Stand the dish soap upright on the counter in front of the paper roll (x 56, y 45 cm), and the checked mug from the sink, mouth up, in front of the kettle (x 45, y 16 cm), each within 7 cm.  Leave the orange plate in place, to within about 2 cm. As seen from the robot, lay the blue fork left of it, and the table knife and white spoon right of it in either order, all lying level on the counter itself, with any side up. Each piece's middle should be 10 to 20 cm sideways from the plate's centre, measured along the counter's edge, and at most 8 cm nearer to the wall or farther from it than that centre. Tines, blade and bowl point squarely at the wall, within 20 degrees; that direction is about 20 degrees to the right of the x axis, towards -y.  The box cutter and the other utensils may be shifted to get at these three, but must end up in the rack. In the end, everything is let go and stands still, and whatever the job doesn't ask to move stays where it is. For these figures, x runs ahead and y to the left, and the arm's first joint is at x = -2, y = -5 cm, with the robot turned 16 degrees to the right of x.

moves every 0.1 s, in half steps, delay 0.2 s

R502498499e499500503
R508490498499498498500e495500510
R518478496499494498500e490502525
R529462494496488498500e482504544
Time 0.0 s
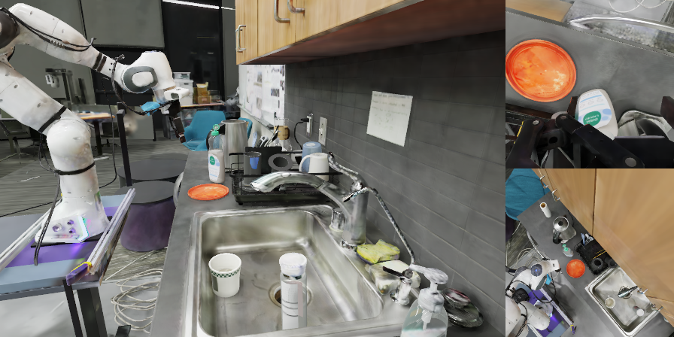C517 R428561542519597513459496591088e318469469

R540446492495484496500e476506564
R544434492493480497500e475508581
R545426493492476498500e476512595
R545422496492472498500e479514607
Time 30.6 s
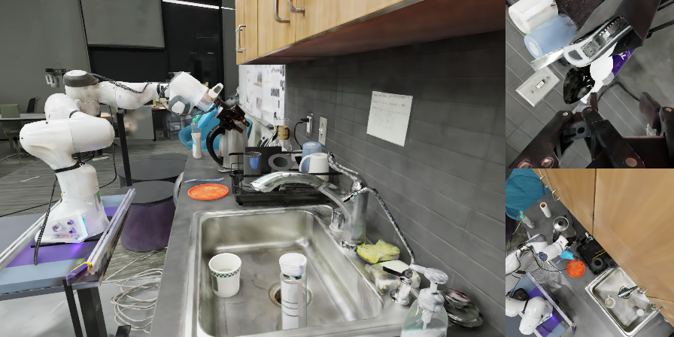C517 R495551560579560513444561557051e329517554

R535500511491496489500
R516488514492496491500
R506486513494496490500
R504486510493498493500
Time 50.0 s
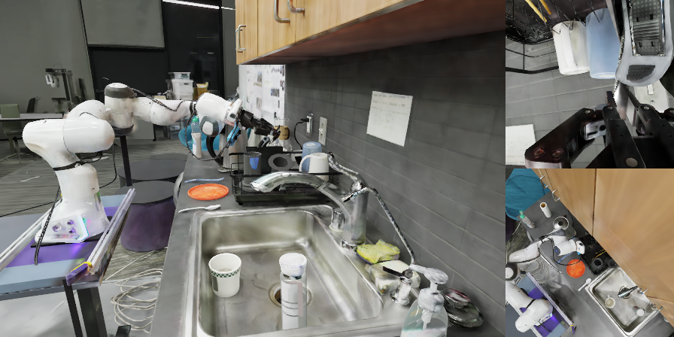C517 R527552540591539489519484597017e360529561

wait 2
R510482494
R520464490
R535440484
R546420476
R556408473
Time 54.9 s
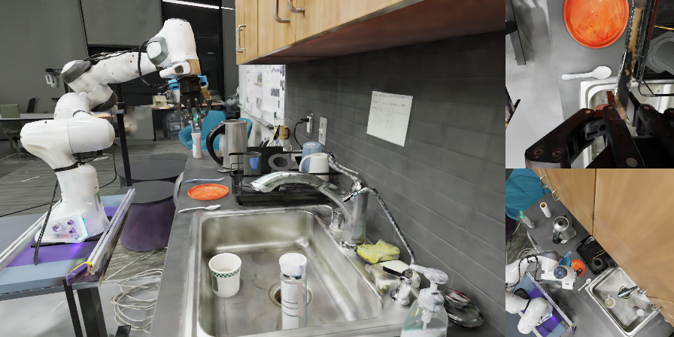C517 R452542496512599490599488507017e339506552

R420586462493598516490
R422588461492598517490e515572528
R423588458491598515490e516562523
R429594461492598514490
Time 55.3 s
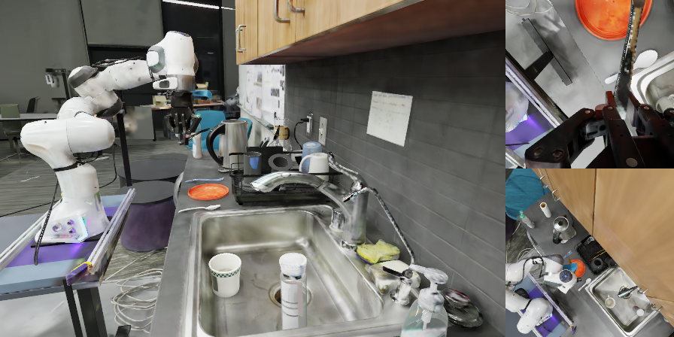C517 R438555491494599492588502452017e343513556

R434600465494598513490
R460626473491594508490
R490654483489592502490e526562519
R515664491486578497490e524556516
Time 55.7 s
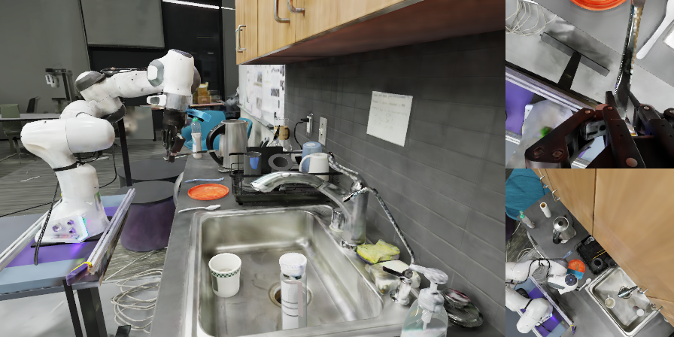C517 R428569486479598495554507416017e346518558

R530664491484564493490
R538634493488542491490
R541606494491526489490
R541576491494514490490e523508503
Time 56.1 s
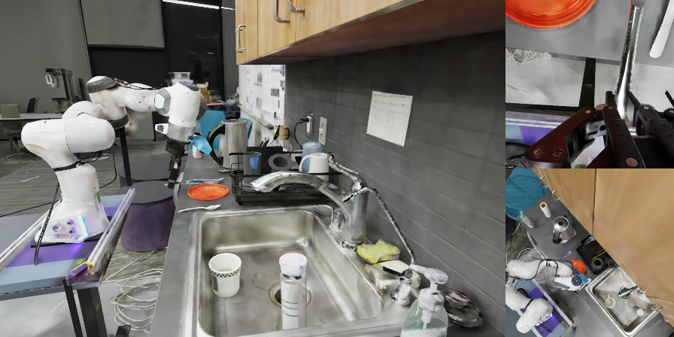C517 R428591486475597498524504403017e350523560

R544560492495508489490e523500500
R537538496498504489490
R532522502501502490490
R524512502504502491490
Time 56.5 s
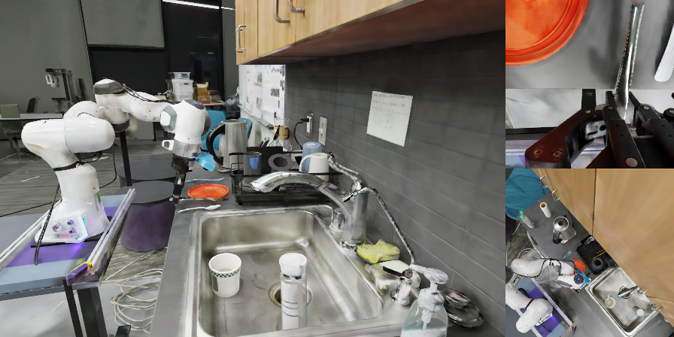C517 R432603485475597495517499401017e354525560

R523508503504502491490
R520508502504504491490
R519508500504504491490
R513506499502502492490
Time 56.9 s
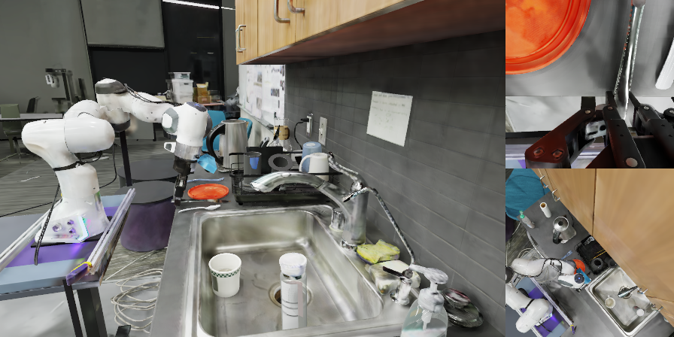C517 R433604486476597495517499401017e354525560

R508506498
R502504499
R496502498
R496502498
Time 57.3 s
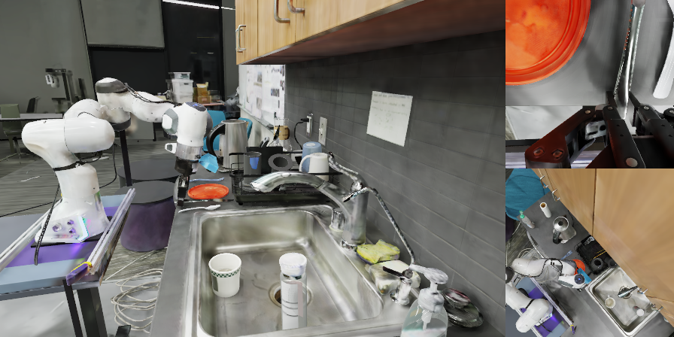C517 R435605486479598496516500401017e355524560

R496500498
hold
hold
hold
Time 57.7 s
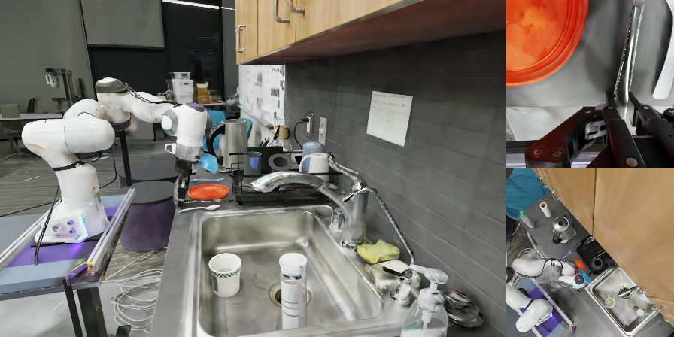C517 R435605485479598497515500401017e355524560

hold
R498500501500500500515
R498500501500500500515
R498500501500500500515
R498498501500500500507
R500498500
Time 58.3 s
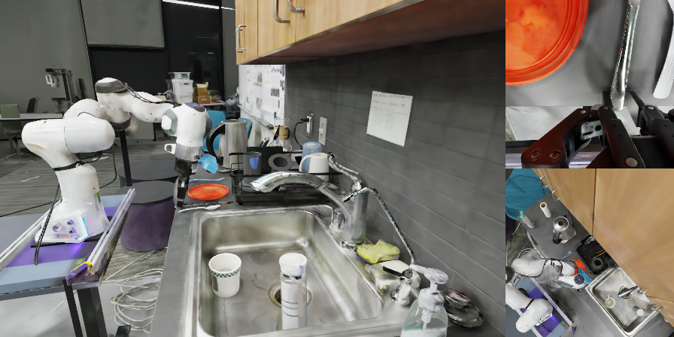C517 R435605486479598497515500401032e355524560

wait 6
R506472499500498500500
R512444497500496500500
R523428472502468499513
R529422452503438501513
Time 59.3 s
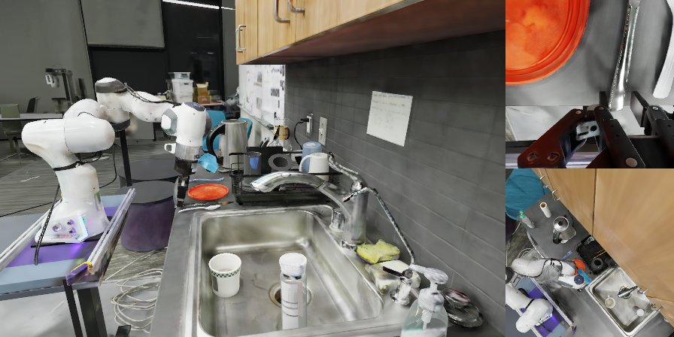C517 R436604486480598497515500401031e355524560

R531438432505416501511
R535454415505404501500
R535466408507400503500
R534472409507398503500
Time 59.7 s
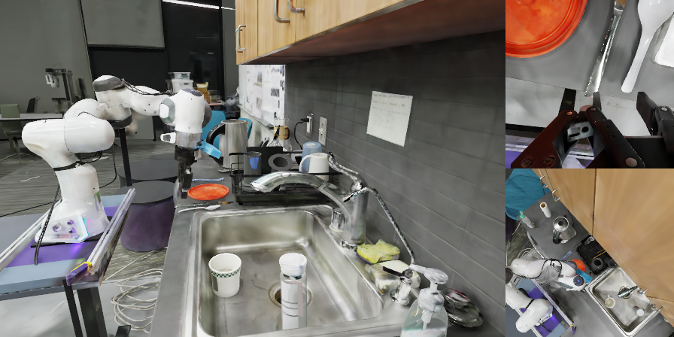C517 R441593477487599491548499412045e357520559

R534472414509398504500
R533472416509396504500
R535474420509396504500
R538476420508396502500
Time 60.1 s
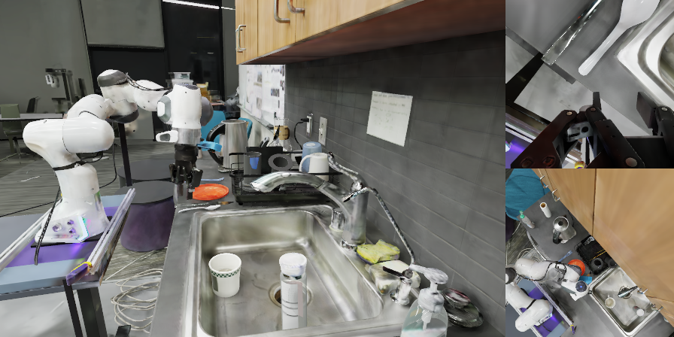C517 R445589464493599488581498442045e364515557

R541480421508396502500
R545484424505396501500
R549490423503394501500
R553494425503394501500
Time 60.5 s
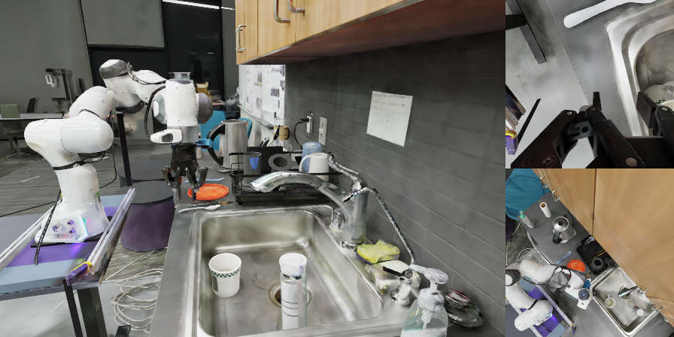C517 R450586452501599487599497489045e372505551

R557502428500394500500
R561508430499394498500
R563514431496394498500
R566514432498392497500
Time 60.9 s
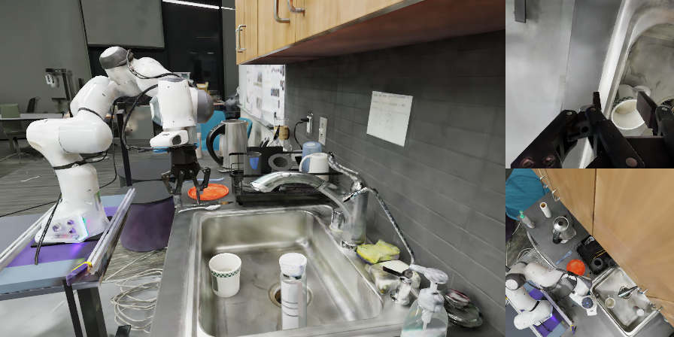C517 R456585440509599488592496540045e380494541

R570514431497392495500
R572512430499390494500e556424353
R575510426498388492500
R575506424496386490500
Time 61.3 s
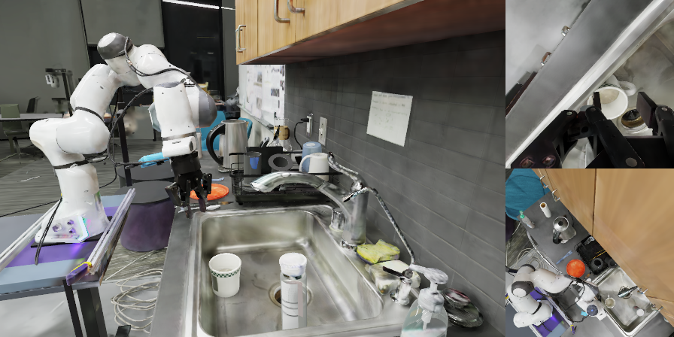C517 R463588429516598492560497580045e388484527

R577506423496386490500
R580506423497386488500
R581520429498392489500
R580534432498396489500
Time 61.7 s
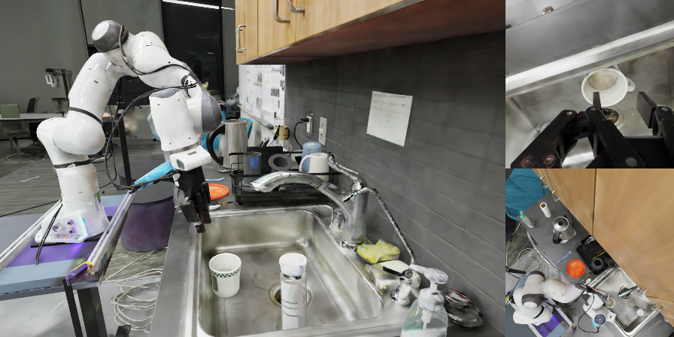C517 R470591418521598500510498599045e396477507

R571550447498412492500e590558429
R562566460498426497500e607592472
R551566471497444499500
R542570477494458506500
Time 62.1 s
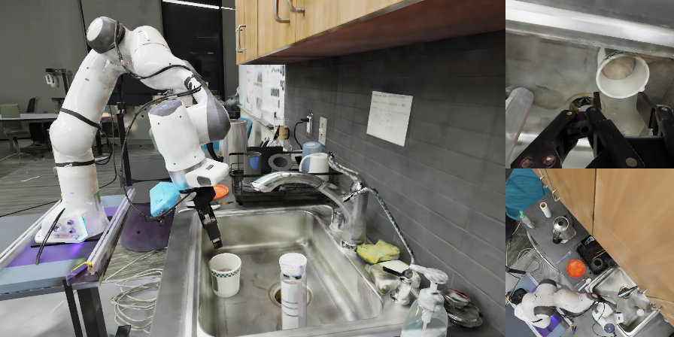C517 R479597409526596512460499592045e406479490

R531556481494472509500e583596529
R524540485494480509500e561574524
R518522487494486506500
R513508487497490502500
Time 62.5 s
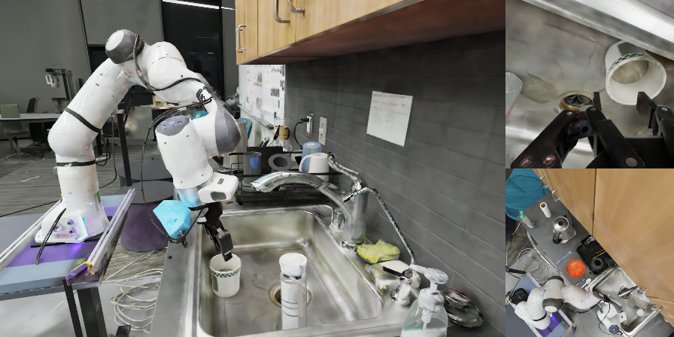C517 R483604407524596515449499586045e414487490

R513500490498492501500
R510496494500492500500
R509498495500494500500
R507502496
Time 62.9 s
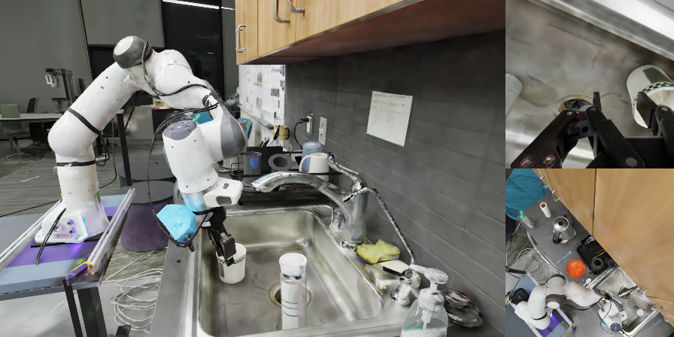C517 R484605406522597514446500584045e418492492

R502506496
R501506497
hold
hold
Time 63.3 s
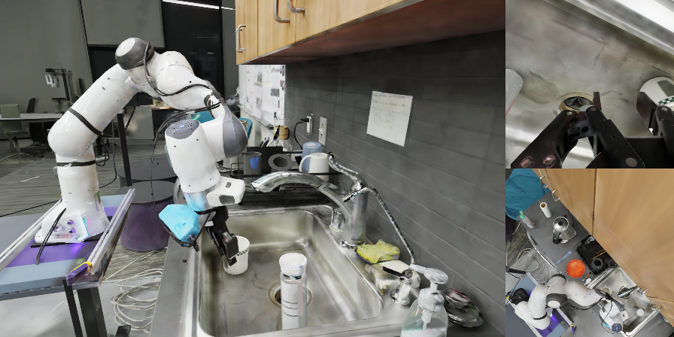C517 R485606406521597514444500583045e419493492

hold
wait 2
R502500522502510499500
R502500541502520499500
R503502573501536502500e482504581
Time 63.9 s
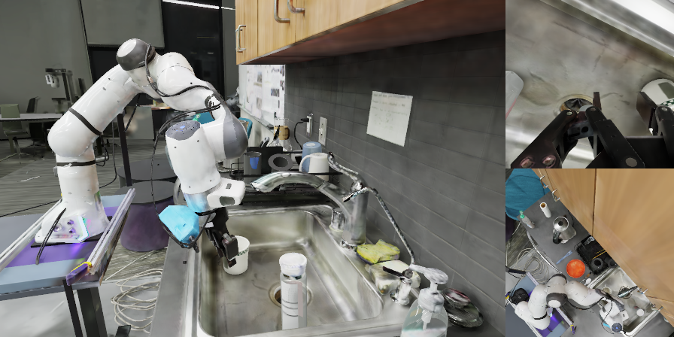C517 R485606406521597514444500583045e419493494

R498504597499548503500e469504610
R491504608495556503500
R487506609493560504500
R487532583491552505500
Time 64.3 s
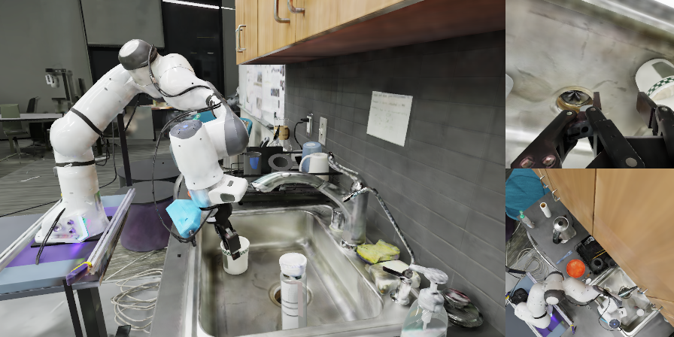C517 R488606415524596514457497590045e417493500

R489554558493542504500
R491570524493528504500
R495580499493518504500
R496576486492512502500e531558516
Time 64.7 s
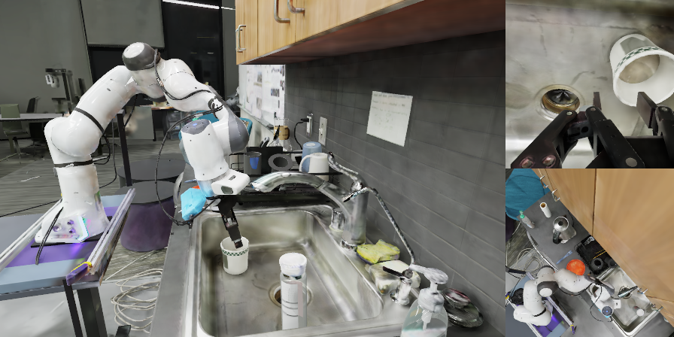C517 R490611432526596508479497598045e413496513

R501568483492510502500e532558513
R503544482492506502500
R502526485492502502500
R502510487494502501460
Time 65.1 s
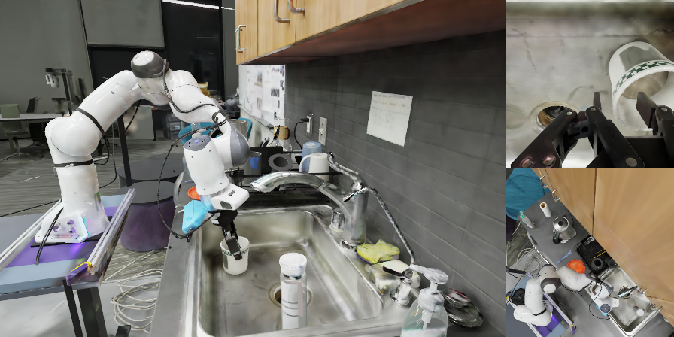C517 R490621432526596507484497599045e416502515

R502502492496502500460
R500500493497502499460
R499500494497502499468
R499502494497502499477
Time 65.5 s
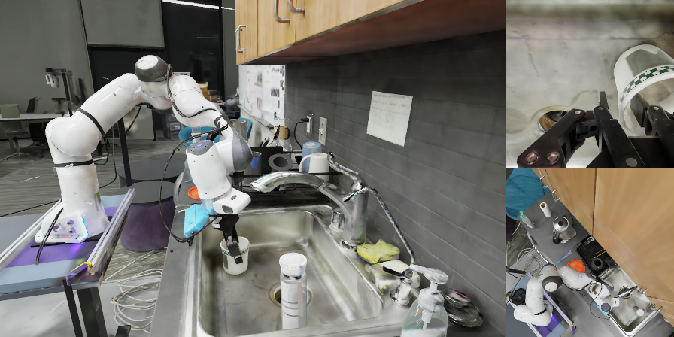C517 R490622431525597506484499599028e418504516

R498502497496502500487
R498502497497502499491
R498502497497502502491
R496502498497502502491
